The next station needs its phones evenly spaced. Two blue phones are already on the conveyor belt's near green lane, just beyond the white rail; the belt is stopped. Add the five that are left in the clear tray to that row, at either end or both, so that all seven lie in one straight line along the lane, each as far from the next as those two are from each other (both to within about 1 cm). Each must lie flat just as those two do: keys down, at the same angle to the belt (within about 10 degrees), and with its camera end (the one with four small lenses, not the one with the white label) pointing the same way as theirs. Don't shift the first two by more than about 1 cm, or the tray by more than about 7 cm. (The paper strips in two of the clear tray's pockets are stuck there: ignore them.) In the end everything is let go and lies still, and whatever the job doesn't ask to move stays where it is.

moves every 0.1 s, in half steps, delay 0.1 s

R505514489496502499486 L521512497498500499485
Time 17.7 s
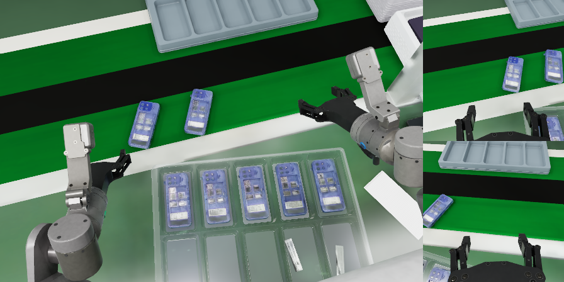C565 R551668354467557575592501540072e609660239 L444674324490560580599501511073e450662198

R512528476495504497486 L543524495496500499485
R525558453483510494491 L585546489492502498491
R531578436473516491500 L611562486488502497500e549514496
R533586428468520489500 L635572484485504494500e557514503
R533584428466522489500e519492484 L635574482483502495500
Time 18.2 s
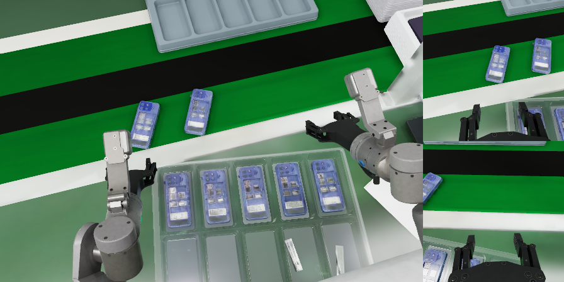C565 R557680344477569569595501531059e606661232 L460683322490565576599501512058e458665198

R533584428466520489500 L637574482481502495500
R537588429464520488500 L639576481481504495500
R529580435471516492500 L622568484485502496500e544504514
R525566444478512496500 L607558485488502497500e525502515
R518550455484508498500e521490485 L572538492494502500500
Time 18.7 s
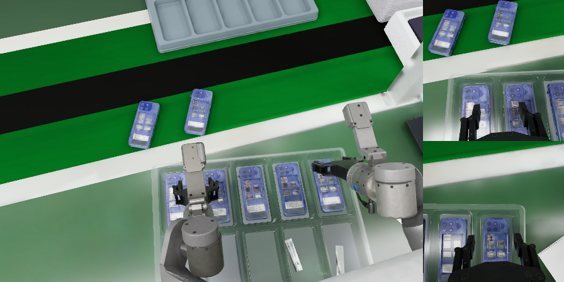C565 R564698329492586551599500515059e607660228 L489700318492575566599500512058e474667200

R514536469490506499500e539484500 L555526494
R512518487 L525514498
R504508493 L511506497e490500506
Le486500505
hold
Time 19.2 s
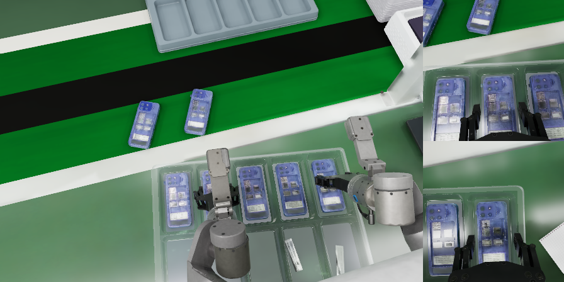C565 R567706323495589545599500511059e611658226 L500706316493577564599500511058e476667202

hold
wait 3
R499510498 L502508499
R497518495 L503516497
R501524496e535486515 L501522496
R502524499e541484523 L501524498e468500510
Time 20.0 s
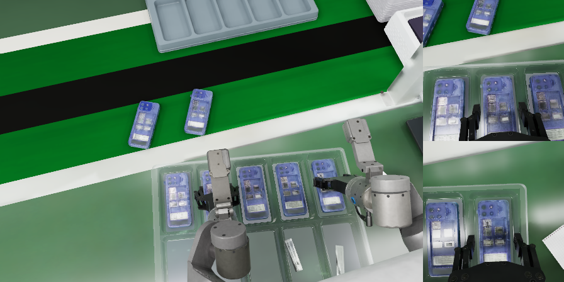C565 R566708322494589544599501511059e613658226 L500707317493576564599500511058e475667202

R504522501 L501526498e464500511
R499520502 L496524501
R501520504 L499524498
R501520504e522490520 L499524498
R501512502501500498485e524488521 L498514499498502499485
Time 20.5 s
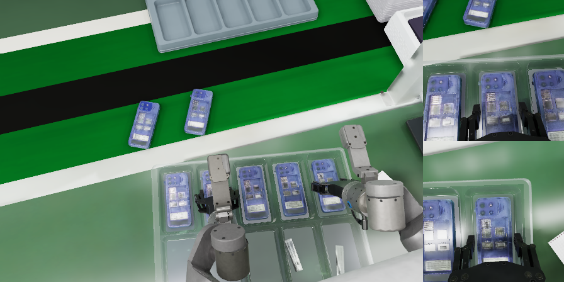C565 R566714322495590544599501511059e618655229 L500713316493576564599500511058e470667203

R499502502501498498485 L500506500498502499485
R499488504500500500490 L500492500500500500490
R499476504500500500490 L498484499500500500490e487500509
R494456515502500501490 L497464503500500500490e488500513
R488442522e495506526 L489450510
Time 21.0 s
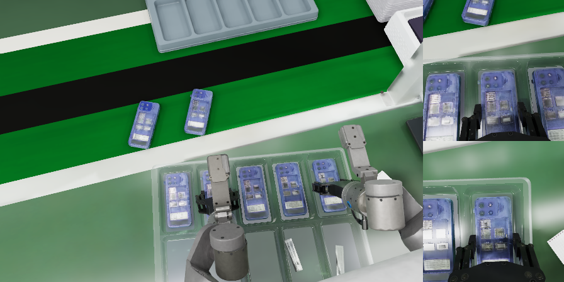C565 R567713321496590543599500511055e619655233 L500712316493577563599500510055e468667204

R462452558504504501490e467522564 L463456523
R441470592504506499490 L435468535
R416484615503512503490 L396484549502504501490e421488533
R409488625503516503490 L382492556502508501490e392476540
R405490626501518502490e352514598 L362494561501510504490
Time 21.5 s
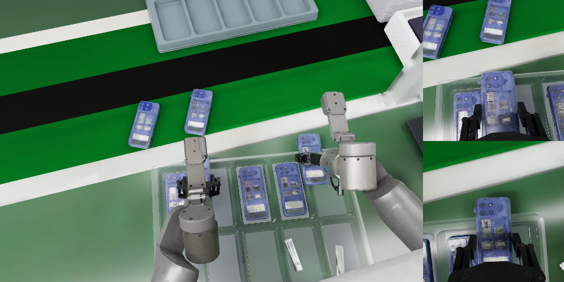C565 R555706339499590544600499504051e605660248 L487705323497577564600498506055e459666209

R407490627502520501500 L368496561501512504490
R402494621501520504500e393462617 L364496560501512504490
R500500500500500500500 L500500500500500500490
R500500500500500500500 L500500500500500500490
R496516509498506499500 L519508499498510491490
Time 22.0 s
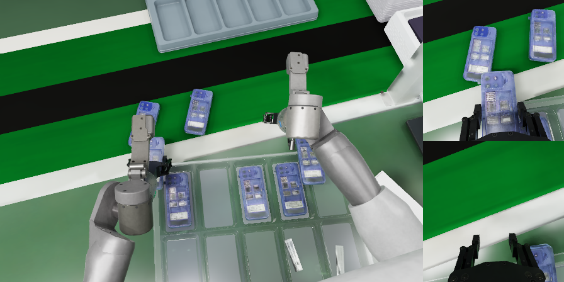C565 R540706358503590544600500493045e582660266 L467704332501577564600500499055e440658216

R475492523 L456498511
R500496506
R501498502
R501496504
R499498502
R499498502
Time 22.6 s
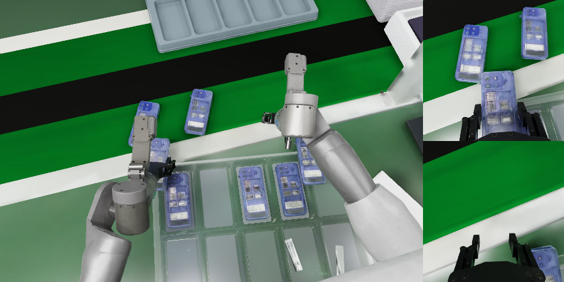C565 R538707360503590544600500492045e581659266 L465705333503577564600499497055e439658216

hold
hold
R500480500500500500522 L478498513
R500462500500500500522 L457496524
R508456486503498503514 L408496542501504502490
R515466465503496505500e461512442 L378496555501510502490
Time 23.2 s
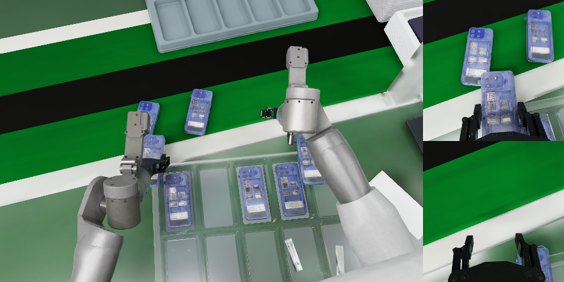C565 R539701360504589545600499493064e576660262 L461705336505577564600497495055e435655219

R549482440506492500500 L349496562500512506490e424424546
R564494415510486503500 L349498562500512506490
R572504413509486498500e626518413 L362504555500508506490
R564506420507488498500e630502429 L380510547499506504490
R546504442505492497500 L419518533
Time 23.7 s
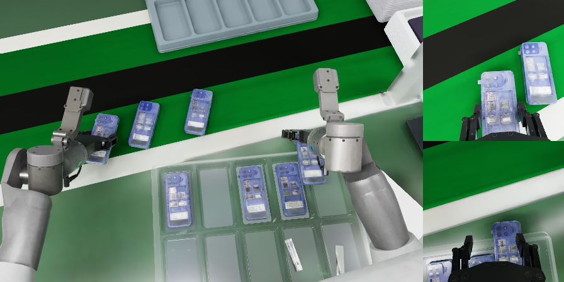C565 R551697345498585552600501502065e585665245 L429705350511577563599499484055e422640229

R534506457 L444520523
R514504479 L481516509
R506502491e525496498 L491504502
Re520496503
hold
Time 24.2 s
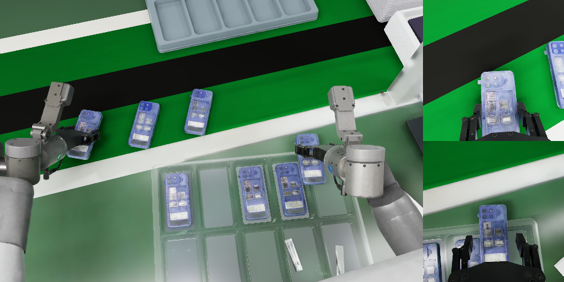C565 R557697338498585553600500504065e598664238 L420708354511577563599500483055e422637235

hold
hold
R498510499 L501516502
R498520499 L501532504
R501528498 L501532502
R501530496e530492504 L500522500
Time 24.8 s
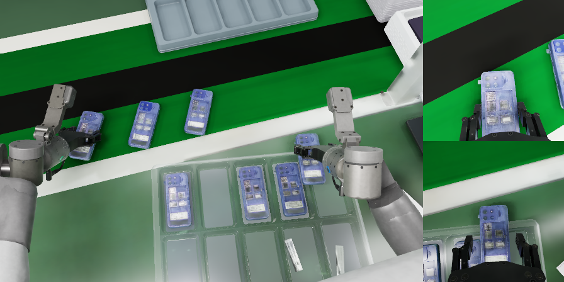C565 R556699338497585553600501504065e600663239 L420712355511577563599500483055e423638236

R501530496e531492506 L500510500500500500514
R503528497 L502504501500500500511
R502526499 L502502501500500500508
R502526499
R503528497 L501482498
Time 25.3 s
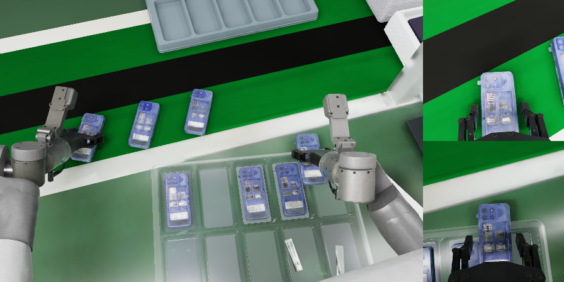C565 R556705338497585553600500504065e605662240 L420713355511577563599500483065e423638237

R503526497 L501462498
R503518495500500500479 L518452486
R501508496500500500479 L536454474500496500500
R503494497501500498486 L572478446500492500500
R501484498501500498491 L595494428502490499500
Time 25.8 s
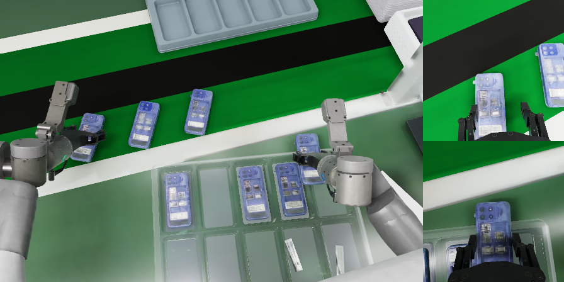C565 R556709338497584554600501504054e606661240 L423705352509577563599500485065e421638232

R489470510499500502491 L616510413501488498493
R483460525499500502491 L612510411501484498493
R457466563502506501490 L620510414501486496495
R435480590502510501490 L618510413501484496500
R416490606499514502490e406494608 L618510413499484496500
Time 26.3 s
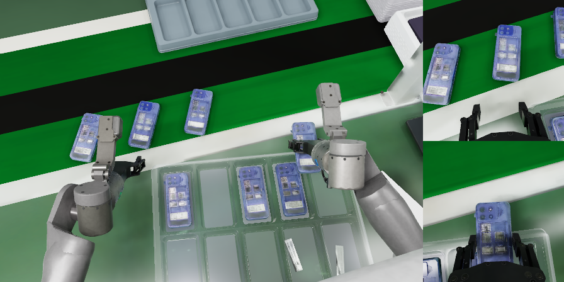C565 R553703343499585553600499503054e599663245 L447704334499576565600502499059e428650214

R417492613499518502490 L617510415499486496500
R412494614502518501490 L602508427499490496500
R415498612502518501490 L591508435499494498500
R426510594500514500490 L564506453
R441520582500510500490 L550506466
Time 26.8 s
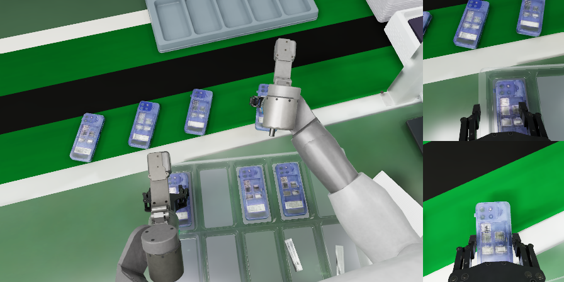C565 R530703373507584553599501486054e574656272 L474706314492575565599501511058e445661200

R464528552 L521504483
R482526530 L510502492
R495518511
R499506502e505492512
Re508496508
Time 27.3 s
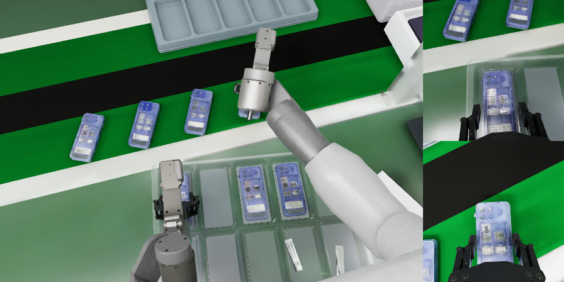C565 R523708382508585553599501483054e565647283 L478706311493576565599500511058e447661198

R505498503
hold
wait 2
R503514503 L498508499
R505526505 L499514498
R505526503 L499520498
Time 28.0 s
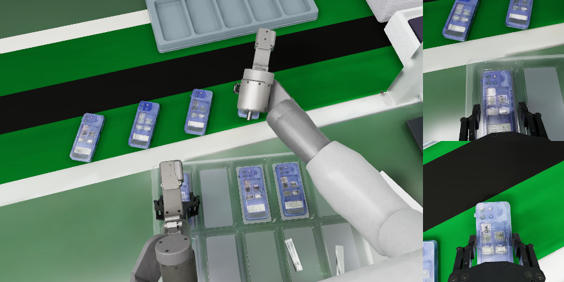C565 R523710383508585553599501483054e566647284 L478707311493576565599500511058e447661198

R503520503501502498490 L499522498
R499514502 L498524499
R496512501e507490514 L496524499
R498504501500500500514e512490516 L496524499
R503500503501498498512 L496524499
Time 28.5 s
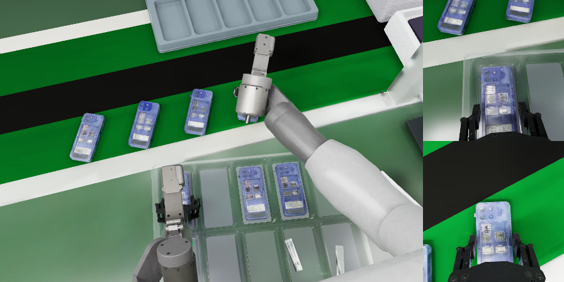C565 R523714383509585553598501482055e566645286 L478712311493576565599500511058e447661198

R502500501501498498508 L498514499500502500485
L498506499500502500485
R499478498 L498490501500500500489
R501456496 L498480501500500500489
R508452471 L492460508502500501489
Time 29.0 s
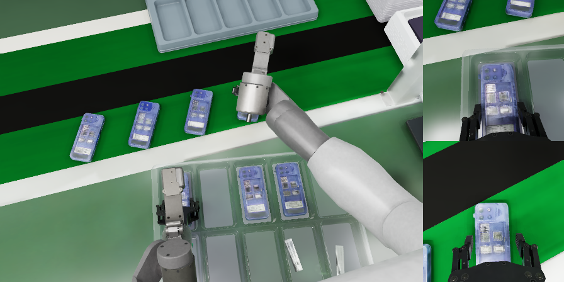C565 R524711383510584553599499483065e569646285 L478713310493576565599500510055e445660198

R517462442499496502500e556540467 L485448511
R528488400499488502500e583560435 L446454525
R541502374502482499500 L410470534502502501490
R542516354498478499494 L371484543501506502490
R543516352498476499494 L357492547501508502490
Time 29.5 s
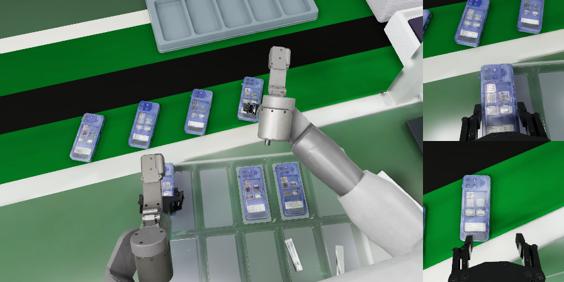C565 R531704363505584555600500491064e585656272 L467705315496576565600499507055e439657199

R544514354500476500495e590528377 L344494550501508504490
R543516350500478500500e586514369 L349494549501510502490
R541516366498484501500 L347494549501510502490
R537512383498488499500 L347494547501512504490
R526508416e535492422 L349494547501512504490
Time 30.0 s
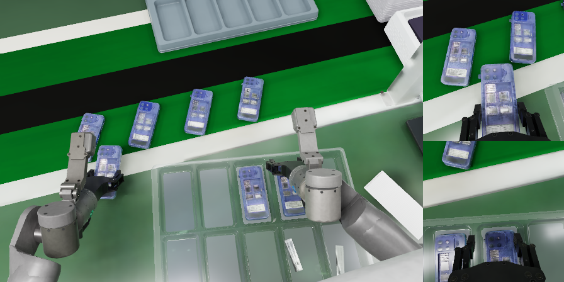C565 R541706330495583555600500509059e606661246 L433705326504576565600498495055e420643205

R516508438e510496430 L349494547499510504490
R507506467 L351494548499508502490
R502504486 L351494548501508502490
L367498542501506502490
Re477506475 L389504537
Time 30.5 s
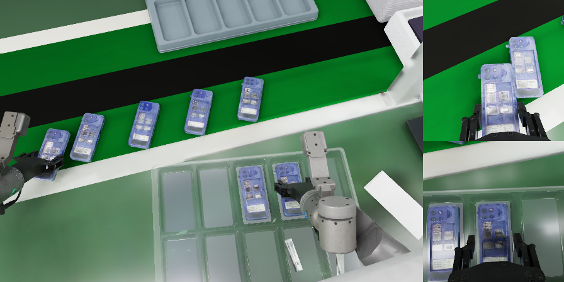C565 R544707320494583555599500511059e611659235 L399705337511576564599500484055e414633220

Re473508470 L423510527
R499504496 L449512520
L477506510
L490498506
L497496503
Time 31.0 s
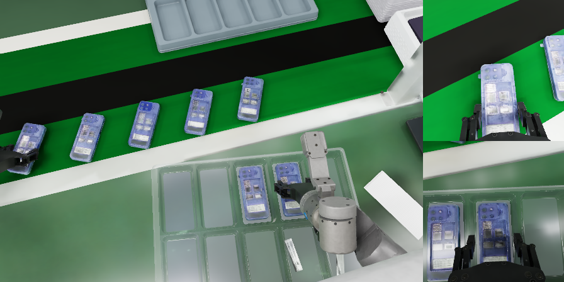C565 R544707320494583555599500510059e608660232 L385708341510576564599500484055e416631233

L497496503
L498496501
L499496502
L499496502
hold
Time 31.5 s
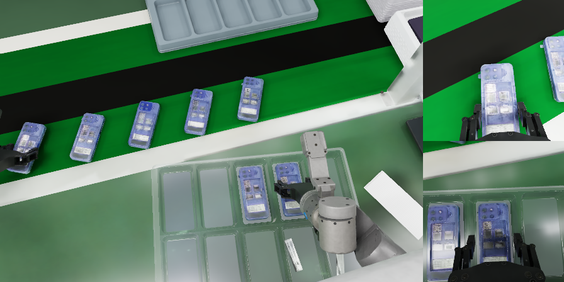C565 R544707320494583555599500511059e608660231 L385708342510576564599500484055e416631234

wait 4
R500506500 L498514499
R501514502 L496530499500502500490
R502518501 L502534501
R500518500e482504481 L502524501
R500520500e479504478 L502510501500500500514
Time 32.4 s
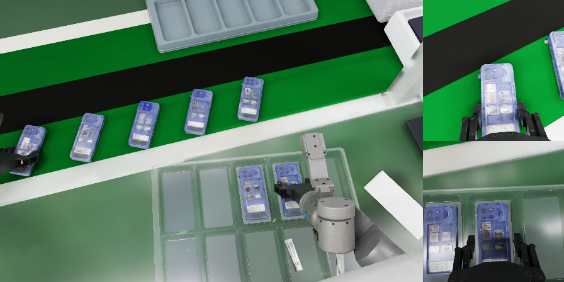C565 R544710320494583555599500511059e608660231 L383712342511576564599500483055e418632237

R499524496 L504504501500500500511
R502524499 L504502501500502500508
R500522500 L502504499
R501512498500500500486 L504478499
R500502500500502500486e488502491 L507452498
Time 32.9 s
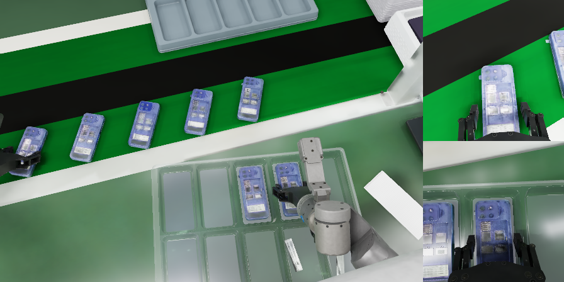C565 R544715320494584555599500510057e606661228 L384712342511576564599500483065e418632236

R499488502500500500490e481504487 L526426480
R498478499500500500490 L547420461
R499458510500502500490 L572432446
R501446519 L582448441
R508454566503504503490 L567468449
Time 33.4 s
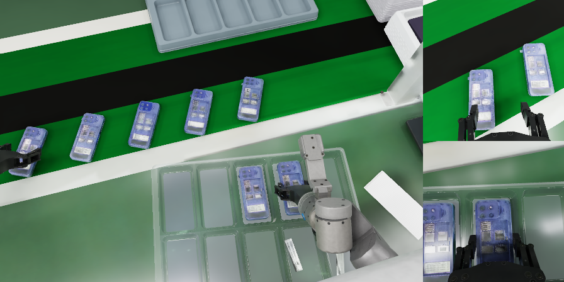C565 R545710320495584554599499510055e601662228 L394694335510575565599500484065e410628218

R516470604503506503490 L545480462
R527484635502512501490 L522492481
R527488648502518501490 L506500491
R528490652504522501490 L501504498
R526490652504522501490
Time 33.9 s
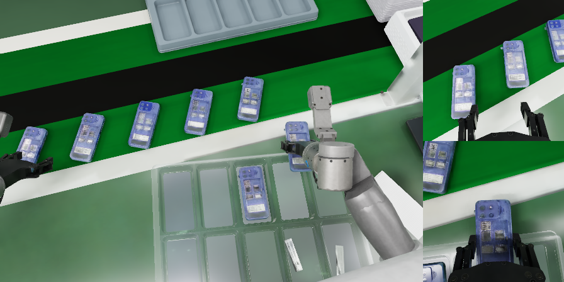C565 R549706344499584554600499502055e593664243 L402690329511576565598500483065e408625208

R528490652502520501490
R528488652502520501490e478456631
R527492635502516501490e488448617
R525498618502510499490
R518508581
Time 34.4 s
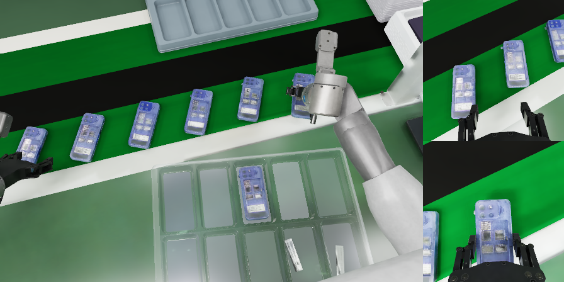C565 R557707382508584554599501485055e586656274 L402690329511576565598500483065e408625208

R512512555
R506508526
R503496511
R501494504
R501494504
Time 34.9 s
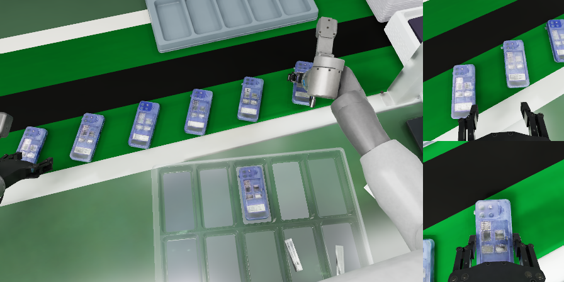C565 R558709391509584554599500483055e585650282 L402690328511576565598500483065e408625208

R501494504
R501494504
R501496502
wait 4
R498514499
R498526499
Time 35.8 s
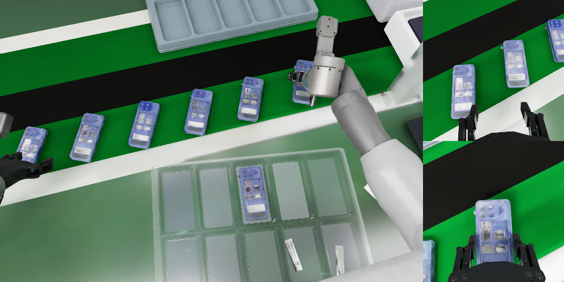C565 R559709392509583554599500483055e585650283 L402691328511576564598500483065e408625208

R501530498
R498524499
R498516499
R498514499
R498508499500500500514
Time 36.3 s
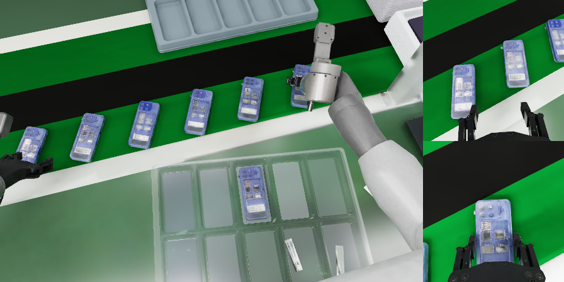C565 R559714392509583554599500483055e584650283 L402691328511576564598500483065e408625208

R499504498500500500511
R498500499499500502508
R499500498
R497480495
R498460493
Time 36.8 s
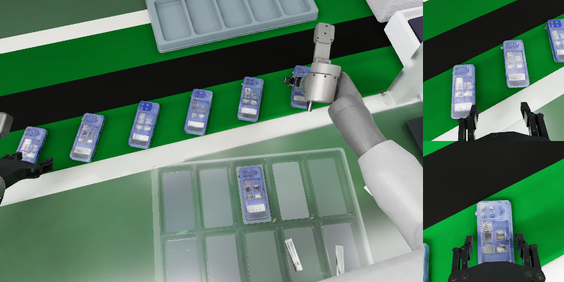C565 R558714392509583555599500483064e584650282 L402691328511576564598500483065e408625208

R485454471500498500500
R471460445500496500500
R446484405501490502500
R436500380504488501500
R431514360502484501494
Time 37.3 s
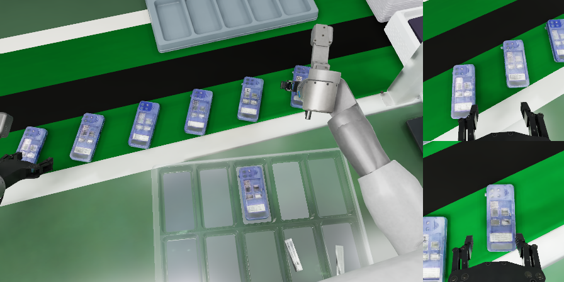C565 R552704379508582556599500487064e585656272 L402691328511576564598500483065e408625208

R429512360504480501494e524536399
R433512362504480501495e528526402
R435512361504480499500
R433510361504482501500
R431512360502484501500
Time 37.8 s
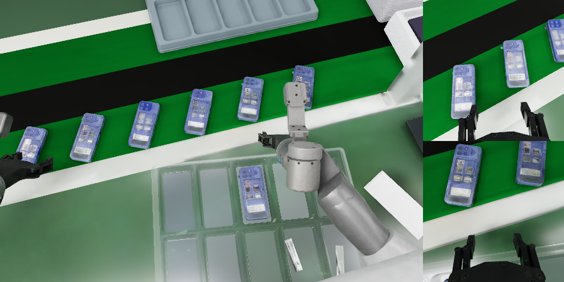C565 R535705346499579561600500502059e589664248 L402691328511576564598500483065e408625208

R439510377500488500500
R444508390499490502500
R461506421e487498441
R472506441e480498449
R485506469
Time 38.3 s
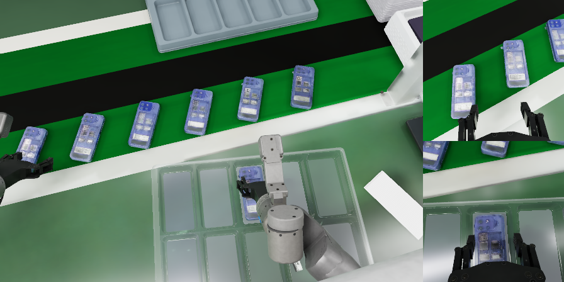C565 R522707321494578562599500510059e590664232 L402691328511576564598500483065e408625208

R497504489
hold
hold
R502506499
R505512497
R505518497
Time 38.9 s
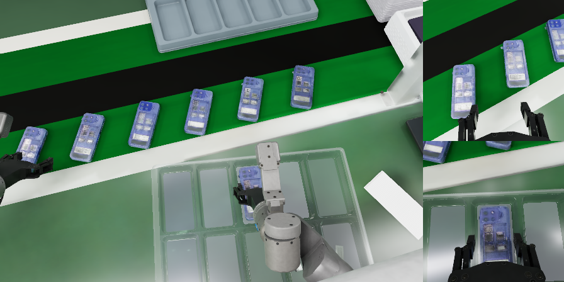C565 R521707318493578562599501510059e589664229 L402691328511576564598500483065e408625208

R502520499
R501522498
R501522498
R502524501e497500495
R502524501e497500497
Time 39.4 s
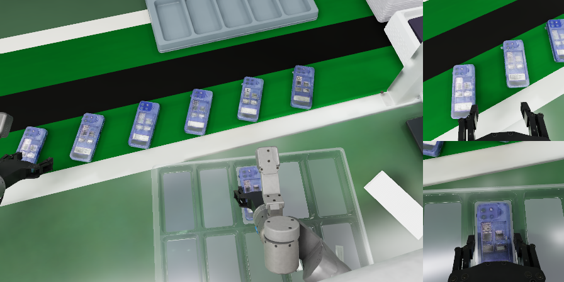C565 R522712318493578562599501510059e591664229 L402691328511576564598500483065e408625208

R502516499498502499486
R501506498499500498486
R500490500500500500490
R500482500500500500490
R503464505500500500490
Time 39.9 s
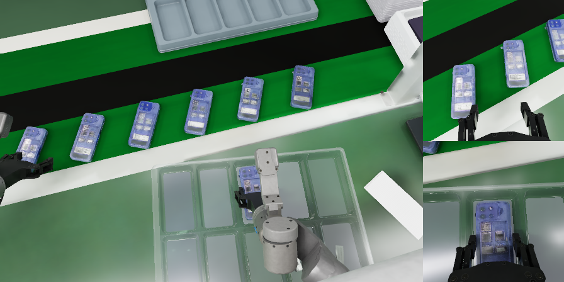C565 R522713318494578562599500510055e590664229 L402691328511576564598500483065e408625208

R506450510
R531456541
R553472568501504502490
R582484596502508499490
R591492604500510500490
